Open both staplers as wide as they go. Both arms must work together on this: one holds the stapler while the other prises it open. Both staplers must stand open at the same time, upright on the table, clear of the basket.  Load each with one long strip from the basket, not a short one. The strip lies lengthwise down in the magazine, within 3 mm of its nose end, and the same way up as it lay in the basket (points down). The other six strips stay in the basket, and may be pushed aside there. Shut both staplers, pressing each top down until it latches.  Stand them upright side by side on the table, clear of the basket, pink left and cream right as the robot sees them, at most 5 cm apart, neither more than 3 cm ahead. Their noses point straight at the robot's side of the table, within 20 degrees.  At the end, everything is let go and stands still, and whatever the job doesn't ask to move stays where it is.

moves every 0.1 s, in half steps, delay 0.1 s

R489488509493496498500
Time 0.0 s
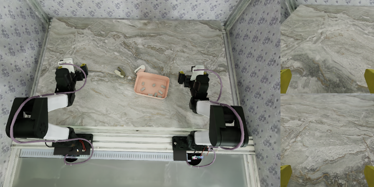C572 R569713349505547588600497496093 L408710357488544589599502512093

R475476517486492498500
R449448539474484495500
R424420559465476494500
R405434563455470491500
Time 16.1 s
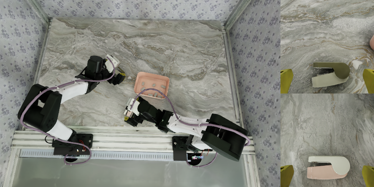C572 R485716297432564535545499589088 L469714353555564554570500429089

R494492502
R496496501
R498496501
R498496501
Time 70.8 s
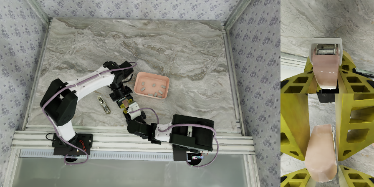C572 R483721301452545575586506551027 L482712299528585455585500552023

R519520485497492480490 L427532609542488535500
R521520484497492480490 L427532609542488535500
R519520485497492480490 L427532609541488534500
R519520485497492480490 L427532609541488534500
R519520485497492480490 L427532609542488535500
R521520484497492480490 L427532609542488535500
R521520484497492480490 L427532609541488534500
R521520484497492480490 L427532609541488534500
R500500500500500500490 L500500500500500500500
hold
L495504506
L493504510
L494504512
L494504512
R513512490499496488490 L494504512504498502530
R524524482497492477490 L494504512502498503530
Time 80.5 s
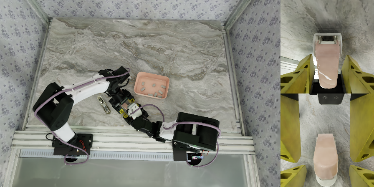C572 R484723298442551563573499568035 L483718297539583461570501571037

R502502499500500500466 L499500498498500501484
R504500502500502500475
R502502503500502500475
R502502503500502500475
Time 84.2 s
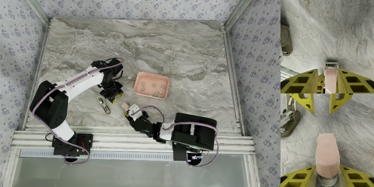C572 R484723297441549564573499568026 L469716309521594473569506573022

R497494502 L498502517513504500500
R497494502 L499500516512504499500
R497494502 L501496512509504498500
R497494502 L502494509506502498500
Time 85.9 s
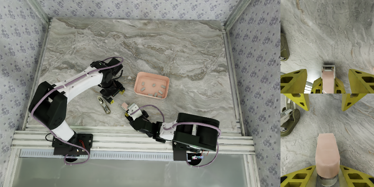C572 R484724297442551563573498568026 L469717311521595477570501571052

R497496500
R497496500
hold
L501490502
L501480502
L501460502
L502440499
L505430496
L503432490
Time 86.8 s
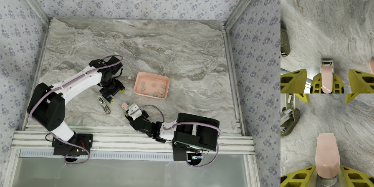C572 R484724297442551563573498568026 L470711312523595480570498571052

L501440482494500505500
L503444478492500506500
L501458479492500506500
L501472482494500505500
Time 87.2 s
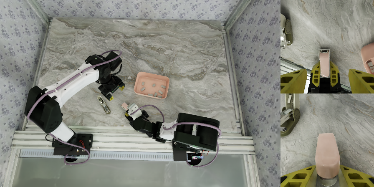C572 R484724297442551563573498568026 L470703312523595480570498571052

L498484481494498505500
L501488484494498505500
L503488488495498504500
L503488488495498504500
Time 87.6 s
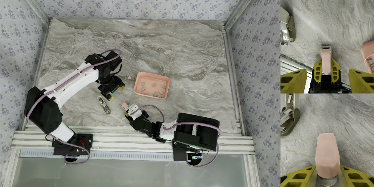C572 R484724297442551563573498568026 L470702311522595479570499571052

L504488492
L502492496
hold
hold
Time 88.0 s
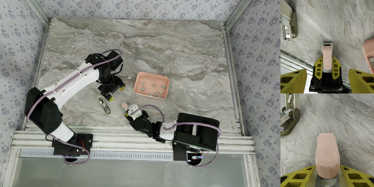C572 R484724297442551563573498568026 L470701310521595478570501572052

hold
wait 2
L510510493498500497500
L516518485496500495500
L531532471493500490500
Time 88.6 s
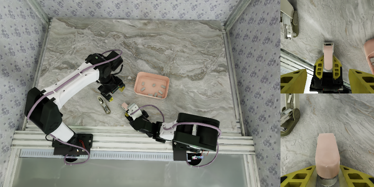C572 R484724297442551563573498568026 L471701309521595477570502571052

L538542463487498487500
L542544465488498484500
L543538474491496482500
L543534480493496480500
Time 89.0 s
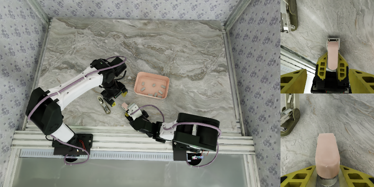C572 R484724297442551563573498568026 L474705303522593472570504571052

L537530482492496483500
L535526486493496485500
L529524488493498485500
L524524489493498488500
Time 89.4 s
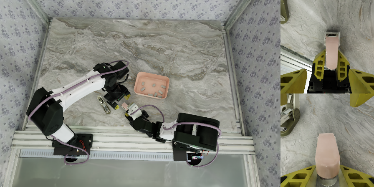C572 R484724297442551563573498568026 L478708301527592470570503572052

L521524489493498488500
L523524487494498489500
L523526484491498489500
L520522490493498490500
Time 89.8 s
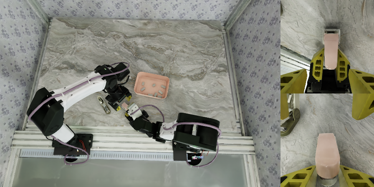C572 R484724297442551563573498568026 L479709299529591469569502572052

L515520493494498492500
L512520496495500494500
L511520494495500494500
L511520494495500494500
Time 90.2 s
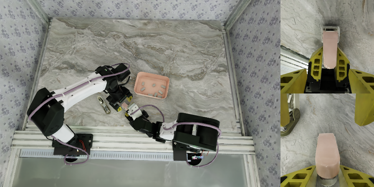C572 R484724297442551563573498568026 L480709299530590469569502572052

L511520494495500494500
L508516494496500495500
L506512498
L504508499
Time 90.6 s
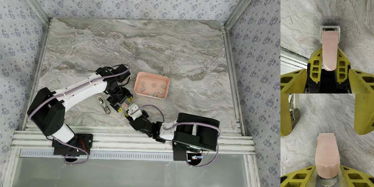C572 R484724297442551563573498568026 L481711298532589468569501572052

L503504500
hold
hold
hold
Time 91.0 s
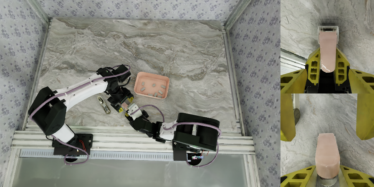C572 R484724297442551563573498568026 L482712298533589468569501572052

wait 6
L500510497494500495500
L502518496488500491500
L505522496487502487500
L508518501489502486500
L509508508495502484500
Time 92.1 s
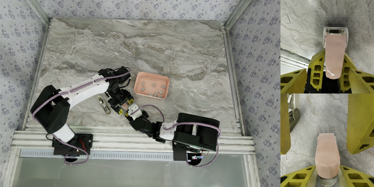C572 R484724297442551563573498568026 L482715296534586461569505572052

L510506510500502487500
L509508508501502489500
L506512508501502492500
L505510506502502493500
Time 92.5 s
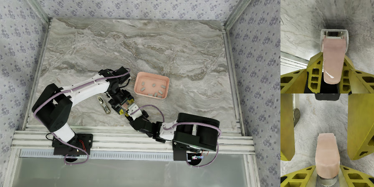C572 R484724297442551563573498568026 L483717296537584460569504572052

L503506508502502493500
L505500509502502493500
L505498509502502493500
L503498508504502495500
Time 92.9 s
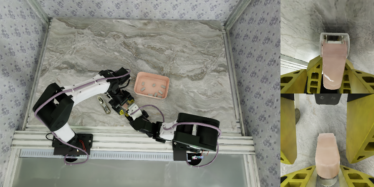C572 R484724297442551563573498568026 L483718296537584460569504572052

L502498509504502495500
L500498507
L499498506
L500500503
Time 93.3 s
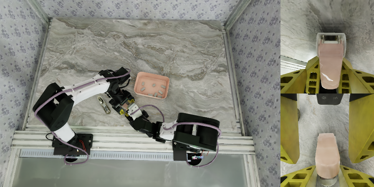C572 R484724297442551563573498568026 L483718296538584461570502572052

L501500502
L500500500
hold
L500498500500500500469
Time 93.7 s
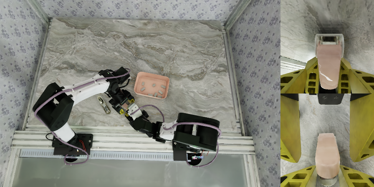C572 R484724297442551563573498568026 L483718297539584461570501572052

L500498500500500500469
L500498500500500500483
hold
hold
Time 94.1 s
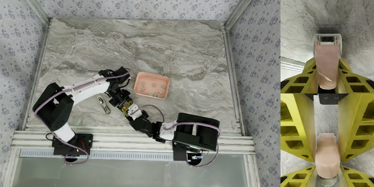C572 R484724297442551563573498569026 L483718297539584461570501572022

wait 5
R506516495 L504482495
R511534489 L509466488
R513532490 L505460494502500506500
R515532491 L500454500505498506500
R518534491495498494490 L498452504508500507500
R523538490494498489490 L495452509509500505500
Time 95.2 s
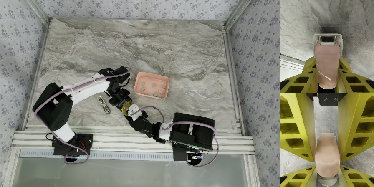C572 R483722298440546565573501568026 L482716297536585461570503572022

R526544488493498485490 L491456515512500506500
R527550486492498483490 L486460521513500507500
R529550488493498480490 L481464525516500508500
R529548488493498480490 L476466528517500509500
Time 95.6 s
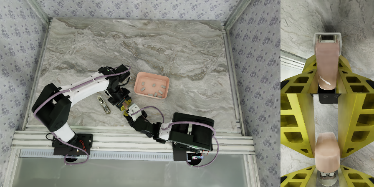C572 R483723298439546565574501568026 L481714299533587463570504571022

R518532491495498486490 L469470529516498511500
R518530491495498486490 L464474532517498512500
R517530492495498486490 L460480536517500512500
R515528491495498486490 L456486541519500515500
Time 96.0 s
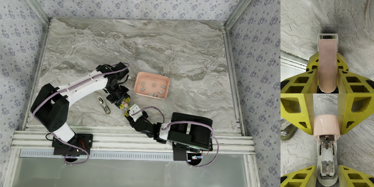C572 R483723298439546565574501568026 L479712301532588465570503572022

R514526492496498488490 L455496543521500517500
R512526493496498488490 L453504544522500519500
R512524493494498489490 L453512544522500519500
R512524493494498489490 L455516543521500521500
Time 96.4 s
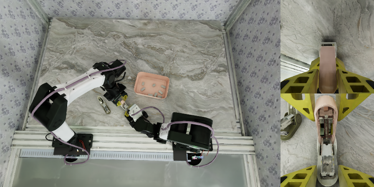C572 R483723298439546565573501568026 L475713305530590468569502572022

R512524493494498489490 L462514537519500518500
R509518495494498489490 L468516530518502517500
R509512498494500489490 L468518530517500515500
R509512498494500489490 L468518530517500515500
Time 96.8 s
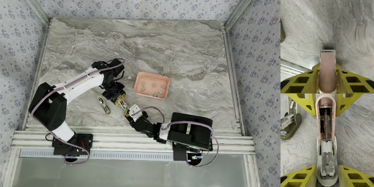C572 R483723298439546565573501568026 L473713306528591470570502572022

R509508498494500489490 L468520530517500515500
R506504501495500491490 L472516526515500513500
R504498502495500491490 L474516525514500515500
R501492504497500492490 L474516525514500515500
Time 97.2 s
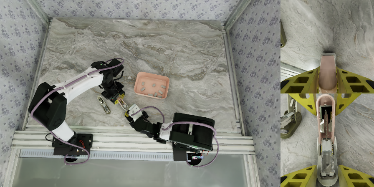C572 R484723297440548564573500568026 L472714307527592472570502572022

R500492503498498494490 L475514527514500515500
R500492503 L475512527514500515500
R498492504 L475512527514500515500
R498492504 L475512527514500515500
